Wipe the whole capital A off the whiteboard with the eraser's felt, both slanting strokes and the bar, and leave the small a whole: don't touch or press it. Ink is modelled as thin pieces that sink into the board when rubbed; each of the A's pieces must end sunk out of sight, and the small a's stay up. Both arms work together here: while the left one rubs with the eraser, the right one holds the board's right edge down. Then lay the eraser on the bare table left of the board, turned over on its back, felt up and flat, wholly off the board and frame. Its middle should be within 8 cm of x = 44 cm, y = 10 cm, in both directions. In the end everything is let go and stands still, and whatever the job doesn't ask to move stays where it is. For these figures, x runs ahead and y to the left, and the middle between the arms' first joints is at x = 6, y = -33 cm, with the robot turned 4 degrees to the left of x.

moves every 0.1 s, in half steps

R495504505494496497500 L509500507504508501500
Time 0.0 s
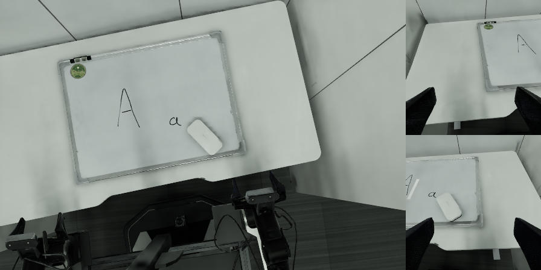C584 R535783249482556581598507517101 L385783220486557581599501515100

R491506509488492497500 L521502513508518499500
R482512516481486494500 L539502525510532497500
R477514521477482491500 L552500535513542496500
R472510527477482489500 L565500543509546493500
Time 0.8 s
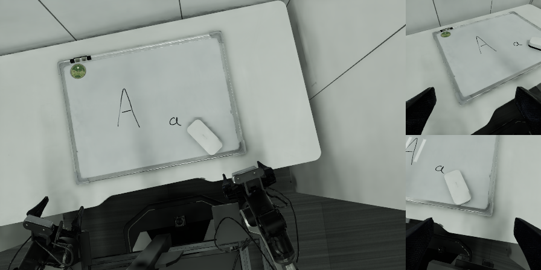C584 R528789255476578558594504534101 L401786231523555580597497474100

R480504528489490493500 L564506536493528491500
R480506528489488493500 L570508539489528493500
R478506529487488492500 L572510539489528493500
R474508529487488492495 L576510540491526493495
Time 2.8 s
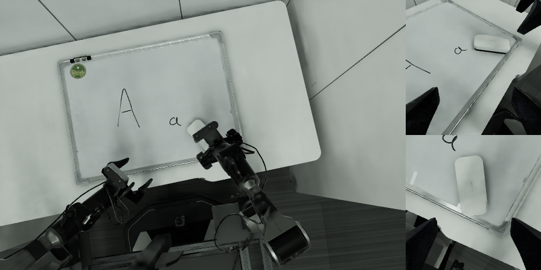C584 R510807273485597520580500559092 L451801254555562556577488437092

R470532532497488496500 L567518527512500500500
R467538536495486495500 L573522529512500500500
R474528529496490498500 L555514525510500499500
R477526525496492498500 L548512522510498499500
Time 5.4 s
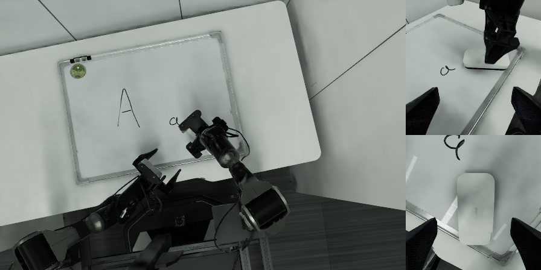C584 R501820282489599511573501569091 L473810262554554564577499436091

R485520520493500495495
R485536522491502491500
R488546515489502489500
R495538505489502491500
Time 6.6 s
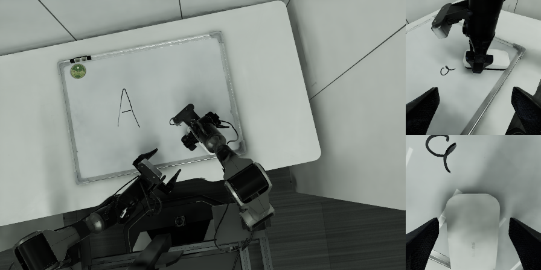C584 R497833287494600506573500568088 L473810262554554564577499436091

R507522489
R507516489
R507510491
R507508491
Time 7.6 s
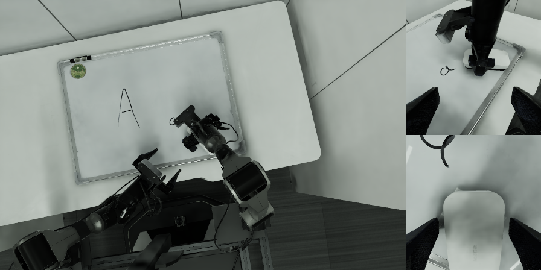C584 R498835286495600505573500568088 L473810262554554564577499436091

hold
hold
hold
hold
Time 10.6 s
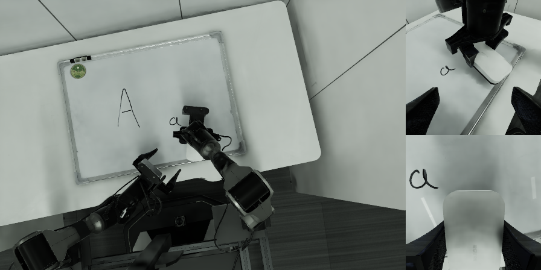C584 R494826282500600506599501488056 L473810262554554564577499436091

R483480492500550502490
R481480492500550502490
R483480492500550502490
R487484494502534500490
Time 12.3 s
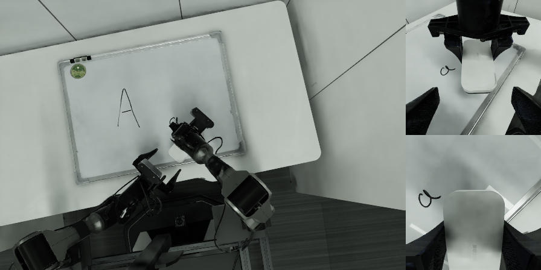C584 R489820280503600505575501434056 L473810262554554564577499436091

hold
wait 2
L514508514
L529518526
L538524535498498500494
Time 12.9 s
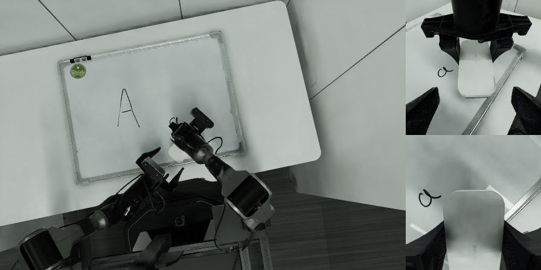C584 R489820279503600505575501434056 L476812264554555564577499436090

L536524537500496498494
L530522534
L521518527
L517512522
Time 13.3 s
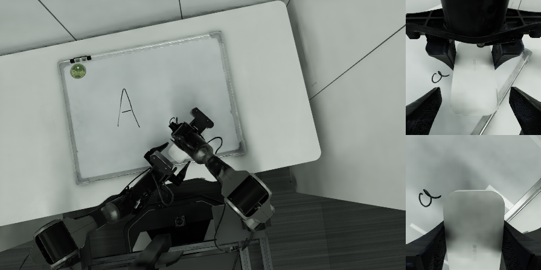C584 R489820279503600505575501434056 L480816268553555564578499437086

L514508520
L512506518
L510506517
L510506517
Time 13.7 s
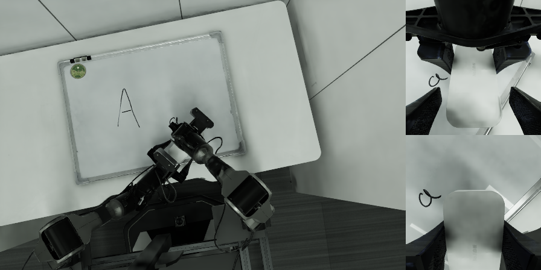C584 R489820279503600505575501434056 L483818270553555564578499437086

L510506517
L508506515
L505502511
L501500506
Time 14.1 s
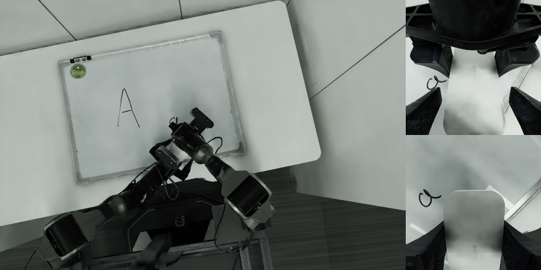C584 R489820279503600505575501434056 L484819272553555564578499437086

L499498504
L499498504
L499498504
L499498504
L499498504
L499498504
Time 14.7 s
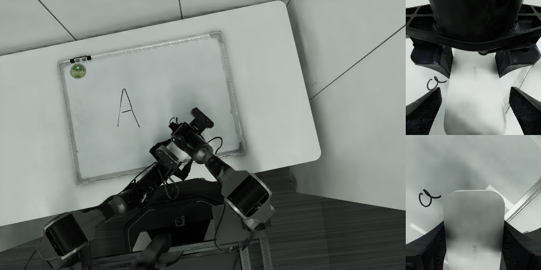C584 R489820279503600505575501434056 L484819272553554565578499437086

hold
hold
hold
hold
L500500500500500500460
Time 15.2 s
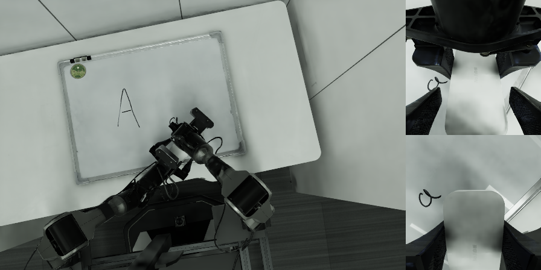C584 R489820279503600505575501434056 L484819273553554565578499437079

L500500500500500500460
L500500500500500500473
L500500500500500500487
L500500500500500500488
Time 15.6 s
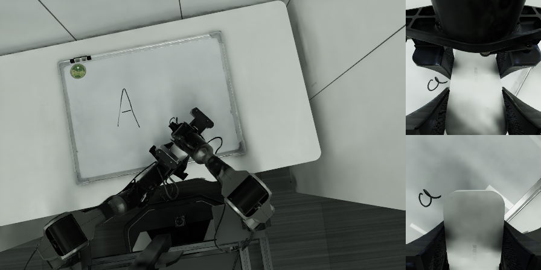C584 R489820279503600505575501434056 L484819273553554565578499437057

L500500500500500500488
hold
R500500500500500500529
R500500500500500500529
R500500500500500498520
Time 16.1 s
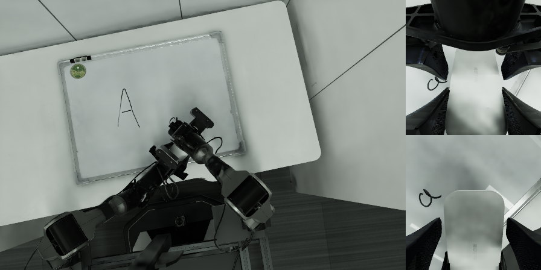C584 R489820280503600505575502434082 L484819273553554565578499437057

hold
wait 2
R504502499
hold
hold
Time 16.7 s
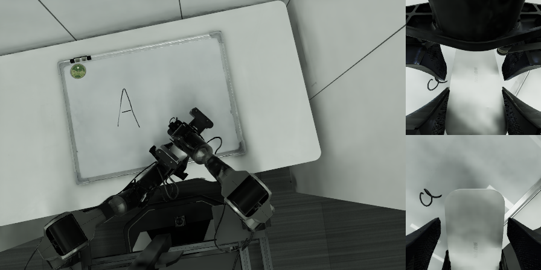C584 R489820279503600505575501433083 L484819273553554565578499437057

hold
hold
hold
R520494519 L478498481
R537484539 L456498462
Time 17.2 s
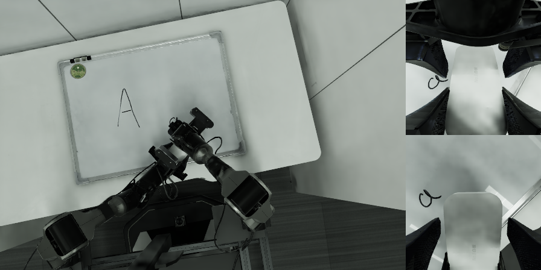C584 R490820280503600505575501433083 L482819271553555565578499437057

R548482548502490500500 L430498463
R548484550504480501500 L421494472
R545486546504472501500 L416492481
R530486534504478502500 L440490492
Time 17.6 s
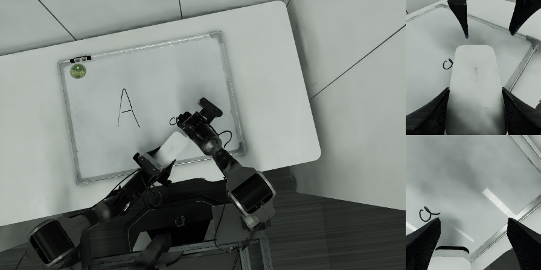C584 R498819287504600505580500440083 L469819267553555565578499437057

R528488532506476503494 L442492509500498498490
R532490534506474501494 L438494526500496500490
R537490539506468501500 L425496535
R528490532506476501500 L442500525
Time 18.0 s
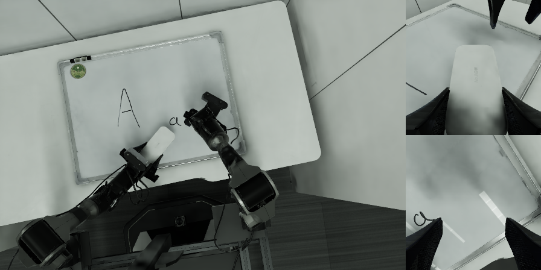C584 R503818291504600506588499452078 L459818272551555566580498440057

R528492534508474503476 L448502530500500500490
R529494538508472503476 L449504540500500500490
R537494545510468503487 L441504553500498500490
R526494536508476503500 L457502539
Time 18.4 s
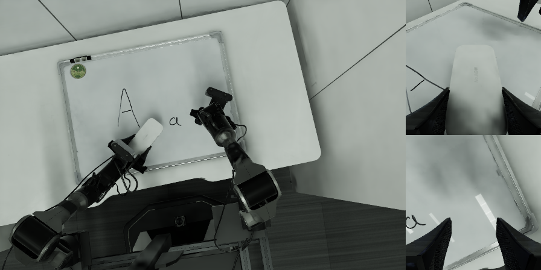C584 R509818295504600507594499466055 L450819279550555567581498441057

R526498536508476503476 L462506544500498500490
R527500538508474503476 L461510552
R533504544510470503487 L451512564498498502490
R523504537508476503500 L463510550
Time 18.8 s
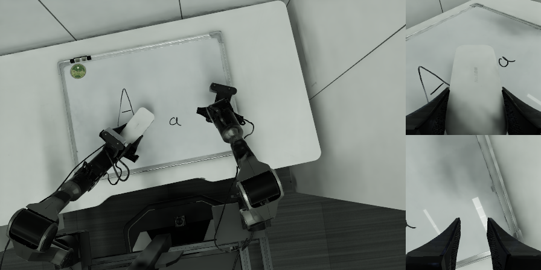C584 R514819299502600509598500480032 L443819288549555568582498442057

R524510535508476503477 L465512550498498502490
R525512538508474503477 L463518556
R533516541508470503489 L457522567496496503490
R524512533508476503500 L465520550496496503490
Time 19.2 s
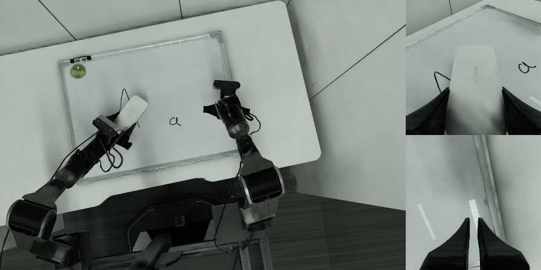C584 R519821303501599511600500494008 L437820298548554569582498443057

R524516533508476503492 L467522550496496503490
R524522533508474503492 L465524556496496501490
R530528536508470501500 L461524570496496501490
R523522529508478501500 L467522552496496503490
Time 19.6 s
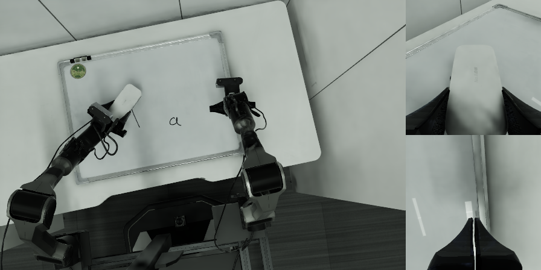C584 R524824307499599513600500509000 L431823308547554569583498445057

R515530524506482501500 L469522553496496503490
R512540520506484503500 L468526560496496503490
R512550518506484503500 L467528568496496501490
R510542513504488502500 L469524555496496501490
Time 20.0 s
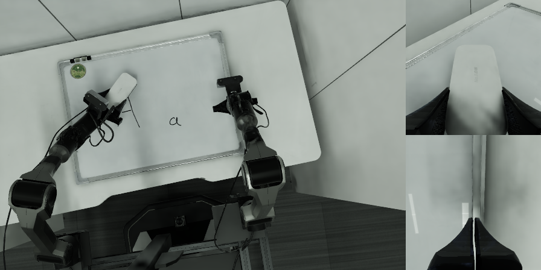C584 R525830309498599514598500519000 L427825318546555570584498446057

R507534509504494502500 L474524545496496501490
R503526506 L479522540
R503522504 L481520538
R503518504 L484520532
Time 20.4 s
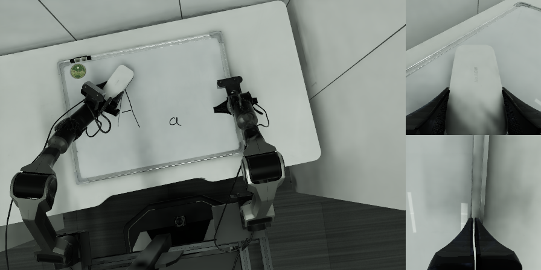C584 R526834310497599514598500521000 L425828325546555570584497446057

R504516502 L485518526
R502514502 L485516522
R502514502 L486514518
R502514502 L488512517
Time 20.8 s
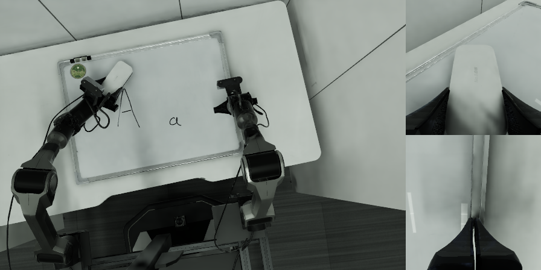C584 R526835310497599514598500521000 L423829329546555569584497446057

R502512502 L488512517
R502512502 L488512517
R502510502 L488512513
R502508502 L491510507
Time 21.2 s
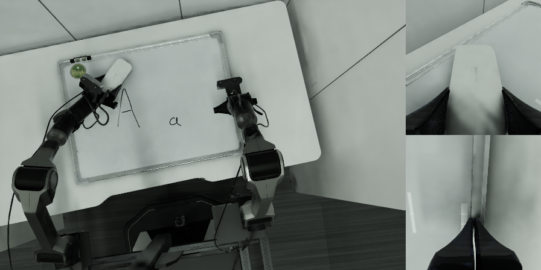C584 R526836310497599514598500521000 L422830331546555569584497446057

R504506502 L492508503
R502506502 L494508501
R502506500 L494508501
R502506498 L494506501
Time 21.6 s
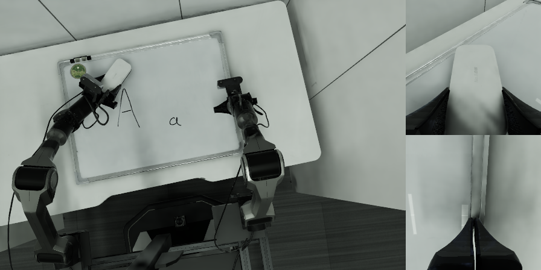C584 R526836310496599516598500520000 L422831331546556569585497447057

R502506498 L496504501
R502506498
R502506498
R502506496
R502506496 L500504500
R502506496 L500510500
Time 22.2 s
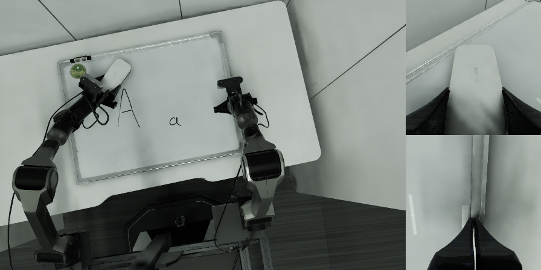C584 R526836311496599516598501520000 L421831331545557569585497447057

R502506496 L500518500
R502506496 L500524500
R502506496 L503522494
R502506496 L506522485
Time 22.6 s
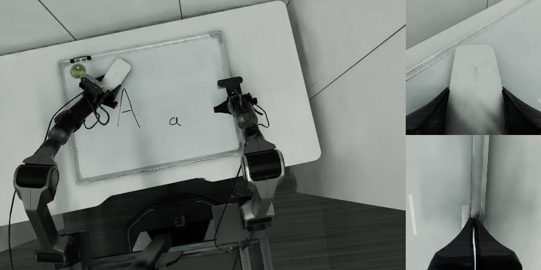C584 R526836311496599516598501520000 L421833331544556570585498448057

R502506496 L511522459498504500490
R502506496 L516522436496508499490
R502506496 L519520416496510501490
R502506496 L522520406496510503490
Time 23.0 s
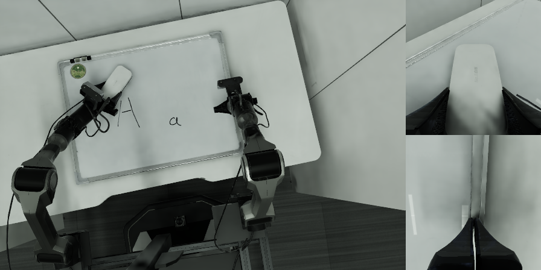C584 R526836311496599516598501520000 L422834324546555569584497446057

R502506496 L525520402496510501490
R502506496 L523520402496512501490
R502506496 L523520400496512501490
R502506496 L521520400496512503490
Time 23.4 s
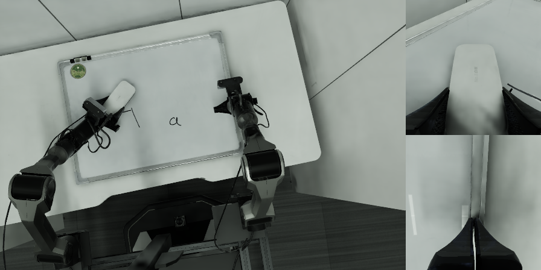C584 R526836311496599516598501520000 L425834311550555567581497442057

R502506496 L525520400496514503490
R502506496 L529518401496516503490
R502506496 L537520402496518501490
R502506496 L542520405496520501490
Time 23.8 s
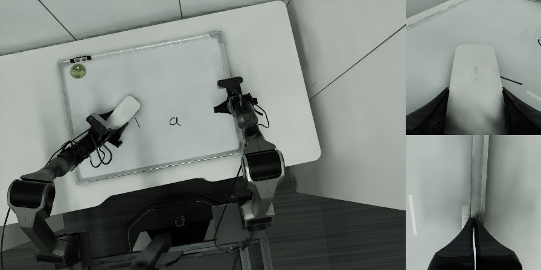C584 R526836311496599516598501520000 L429834298555554564577498436057

R502506496 L548518405496522503490
R502506496 L548518405496522503490
R502506496 L545518403494522503490
R502506496 L539518400494522503490
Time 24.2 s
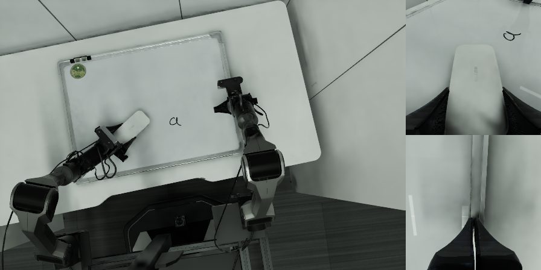C584 R526836311496599517598501520000 L437834286562553558569498428057

R502504496 L507492414494516503490
R502504496 L477468429496508503490
R501506496 L452446452496504503490
R501506496 L439432474
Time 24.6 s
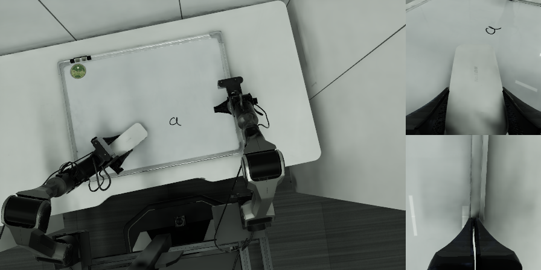C584 R526836311496599517598501520000 L433828277563556554567498426057

R501504496 L458452485
R501504496 L482478484
R501504496 L500496484
R501504496 L502498488
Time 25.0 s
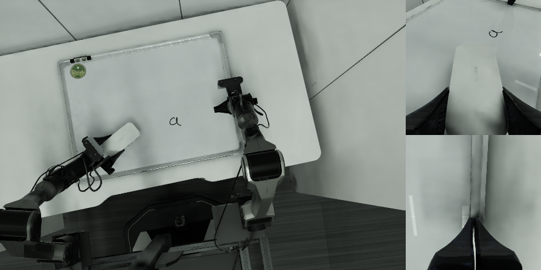C584 R526836311496599517598501520000 L429824276563556554566497425057

R501504496 L502498488
R501504496 L503498488
R501504496 L503498490
R501504496 L502498496
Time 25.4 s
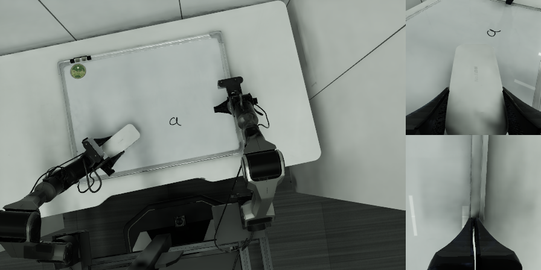C584 R526836311496599517598501520000 L429824275563557553566497425057

R501504496
R501504496
R501504496
R501488494498500500507 L492482503510500503507
R501472494 L483464506515500508500
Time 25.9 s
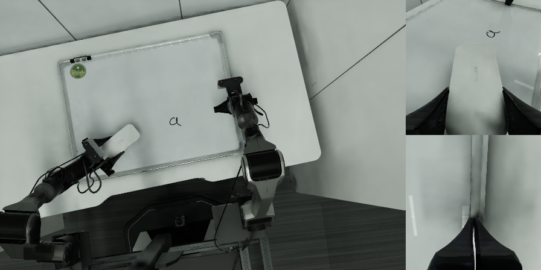C584 R526836311496599517598501520000 L429823275563556553566497425057

R502446486504500501500 L475454507524502521500
R503420480510500501500 L466454510528504532500
R503404474520500505500 L459460509529506542500
R504402470524500505500 L454464510526504546500
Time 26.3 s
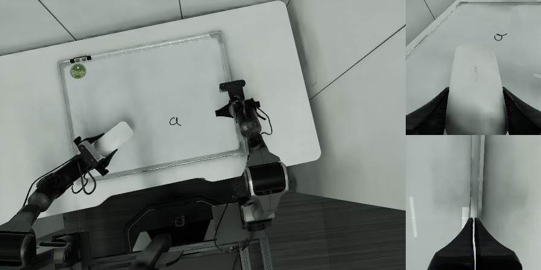C584 R527827306495598520598501520000 L424814277556556561563521425058

R505408460526500505529 L448468512524502547500
R505412458528500506529 L442468515522500547500
R506418454530500506540 L437470518520498549500
R506422452531500506538 L433472522520498549500
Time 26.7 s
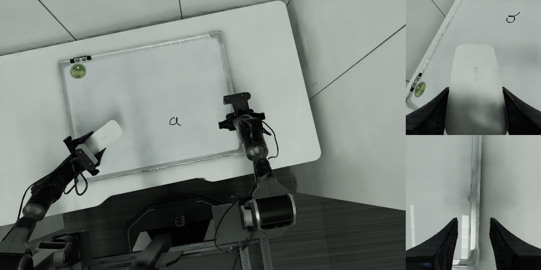C584 R529817297493595531598501520047 L415809278541561568553544428058

R507426448531500506540 L428476525518496551500
R507428446531500506540 L426480525514496552500
R504446468524500505530 L422484524509494554500
R499462490516500504514 L420486524505492553500
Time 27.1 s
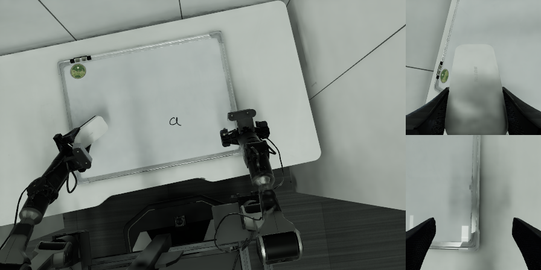C584 R530810288491591541598501520098 L403807281523565572539562432058

R497474506510500503500 L418490524503492553500
R497476508510498501500 L416492524499492554500
R497478508508498501500 L417494522497494554500
R497478508508500501500 L417498522493494554500
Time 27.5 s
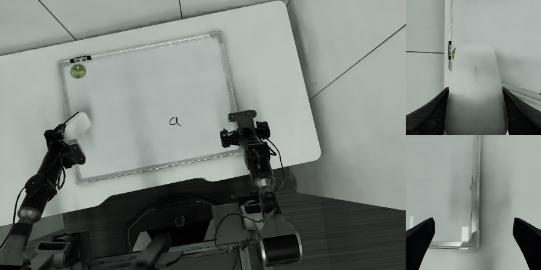C584 R530809288491590542598501520099 L391805284502568573522571433058

R497482508508500501500 L419504520487494553500
R497486508 L419510518483492552500
R497490508 L419514516482490550500
R497492506 L420516514480490548500
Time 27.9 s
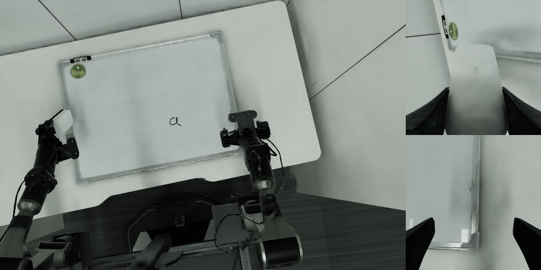C584 R530807288490589544598501520099 L379806287482571568505570429058

R497494506 L422516514478492550500
R499496504 L424514514478494550500
L424516512476492549500
L424516512474492549500
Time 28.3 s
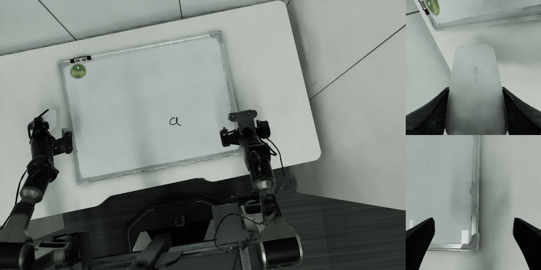C584 R530807289490589545598501520099 L368808288462571559491560421058

L424516512472492549500
L426514511470492549500
L426514509470492549500
L425514507470492549500
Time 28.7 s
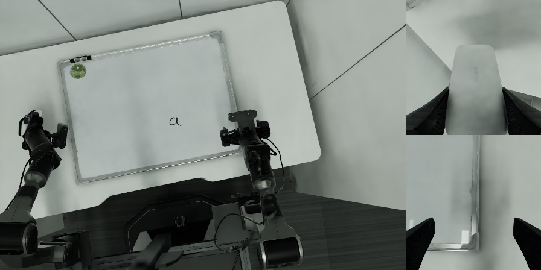C584 R530807289490589545598501520099 L357811290444568547481544412058

L425514507468490548500
L427512507468490546500
L425512505466488546500
L425510501466488546500
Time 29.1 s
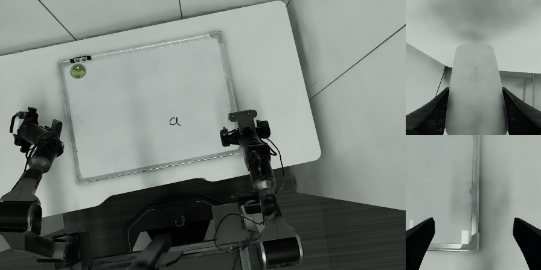C584 R530807289490589545598501520099 L347814292428560534477524406058

L425510501464486546500
L426508499464484546500
L444516497473488535500
L460522495483492524500
